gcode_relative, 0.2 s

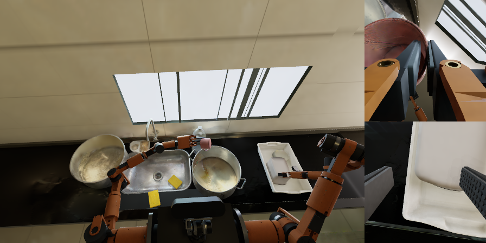R 349 -660 173, 41 13 -90, 7 -99 -11, 71. L 582 -114 309, 25 -95 -17, 66 3 75, 7. Camera -63 39 1269, 65 -1 -76, -4 -100 -2

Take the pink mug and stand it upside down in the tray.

T1 G91 G1 X25.7 Y44.6 Z7.6 A3.1 B-2.1 C2.6 S72.6
T2 G91 G1 X-0.3 Y-1.1 Z-1.8 A-0.2 B0.6 C0.0 S0.0
